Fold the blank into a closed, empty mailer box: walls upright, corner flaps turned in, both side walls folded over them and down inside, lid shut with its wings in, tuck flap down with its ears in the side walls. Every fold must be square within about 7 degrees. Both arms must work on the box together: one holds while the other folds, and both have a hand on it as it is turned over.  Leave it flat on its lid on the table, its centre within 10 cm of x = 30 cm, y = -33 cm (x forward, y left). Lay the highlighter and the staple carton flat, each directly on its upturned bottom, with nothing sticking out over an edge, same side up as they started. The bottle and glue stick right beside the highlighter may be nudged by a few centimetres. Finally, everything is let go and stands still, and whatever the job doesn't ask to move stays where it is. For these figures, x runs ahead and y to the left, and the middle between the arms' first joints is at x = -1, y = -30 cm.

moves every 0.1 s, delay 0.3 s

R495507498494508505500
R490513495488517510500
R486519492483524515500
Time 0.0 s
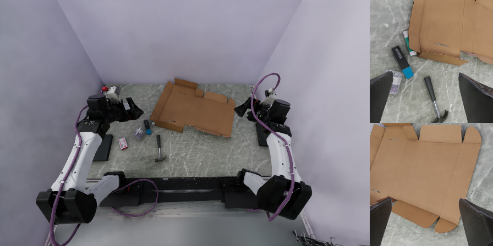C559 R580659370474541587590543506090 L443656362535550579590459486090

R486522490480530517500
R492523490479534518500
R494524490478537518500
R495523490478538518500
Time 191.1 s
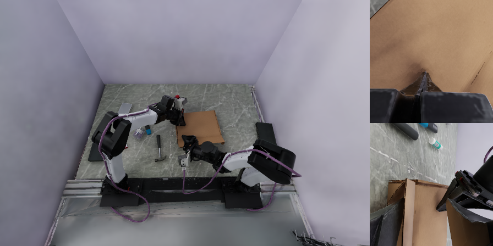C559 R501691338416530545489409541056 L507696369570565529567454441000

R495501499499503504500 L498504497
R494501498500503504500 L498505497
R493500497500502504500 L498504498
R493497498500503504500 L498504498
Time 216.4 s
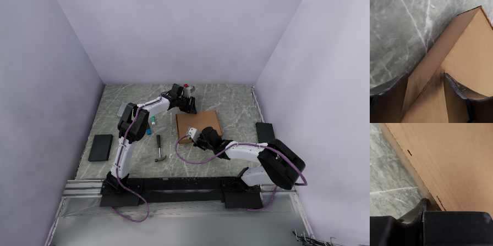C559 R522707346444566550541470586000 L520699395573561530565451442050

R497495504503500501500 L500510473492504505500
R497495504503500502500 L500510473492504505500
R497495504503500502500 L500510473491504505500
R497495504503500502500 L500510473491504506500
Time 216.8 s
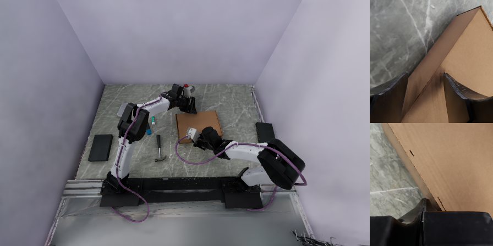C559 R522707346443566549539469587000 L520699395573561530565451441050

R498495503 L500510473491504506500
R498496503 L500510473491504505500
R499496503 L500510473491504505500
R499497502 L500511472491504505500
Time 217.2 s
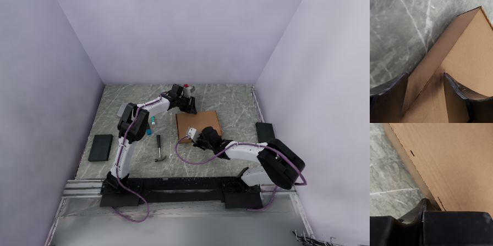C559 R521707346443566549539469587000 L520699395573561530565452441050

R501499501 L500511472491505505500
R502500500 L500511471491505505500
R503501500 L500511471490505505500
R503501500 L500511471490505505500
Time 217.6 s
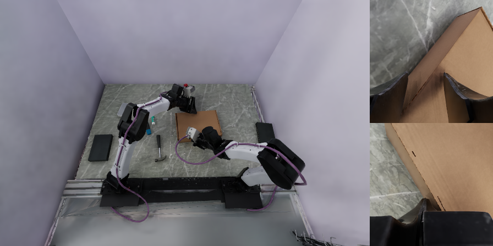C559 R520706347441563550539468586000 L520699395573561531565452442050

R503501500 L500511471490505505500
R503501500 L500511471490505505500
R503501499 L500511471490505505500
R503501499 L500511471491505505500
R504501498 L502510477490505505500
R504501498 L503509484490505505500
R505501496 L504507490490505505500
R506502495 L505506495491505505500
R507502480497500499500 L502498501493504504500
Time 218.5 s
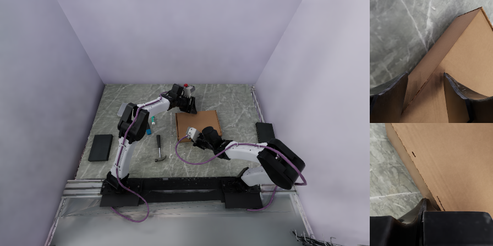C559 R520706347441563551539467586000 L521699395573561531565452442050

R507503465495500498500 L498490506494504504500
R519507464492498498500 L488477505495503503500
R530514469489497498500 L478465504497503502500
R540524478486498497500 L473457500498502501500
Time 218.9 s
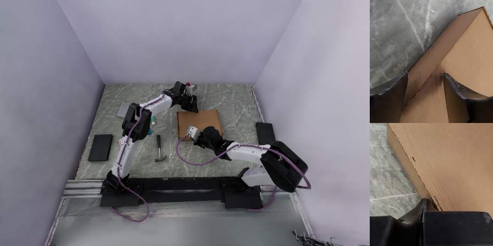C559 R521702349441558556542463583000 L523699397572564527565450443050

R542530477484495496500 L463454498504504499500
R536529473483490497500 L457452495510506496500
R531528471483488498500 L457450490514508495500
R528527469483487499500 L456449489518509494500
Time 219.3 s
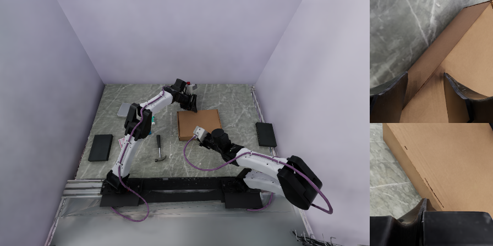C559 R530696348441552561547461579000 L518699398568570522568451446050

R525528466482485500500 L460448494522510492500
R524528465482485501500 L462448494524511490500
R524527465482485502500 L462448495525511490500
R521526463481484504500 L461448496525511490500
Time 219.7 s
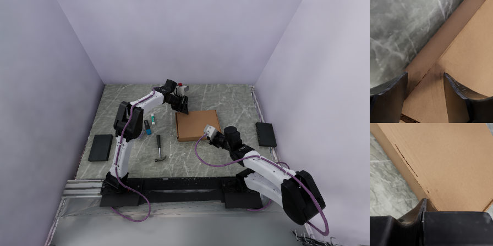C559 R540696349440552561547461579000 L505699392567572521568454443050

R518523463481484505500 L462450496525511491500
R517518465482483508500 L465454491526512491500
R517513468483483510500 L468457485527513491500
R509510469484484512500 L477459486525513491500
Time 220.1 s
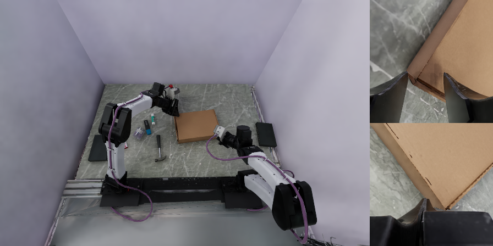C559 R554698349440555558545463581000 L491696388569567526563460434050

R506508467485484514500 L488462481525513491500
R504505466486484516500 L496467476525512491500
R502503468487486517500 L500471473522511492500
R499500471487488518500 L504473472522510492500
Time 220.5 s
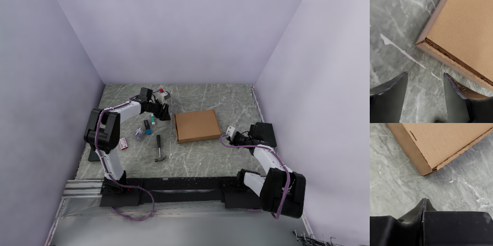C559 R567701348440560552540466585000 L480695381572562530558468425050

R491497473488488519500 L509472475524510491500
R489495476489490520500 L512475472524510491500
R484494483488492522500 L514477469523511492500
R477494488488492524500 L515476471524511491500
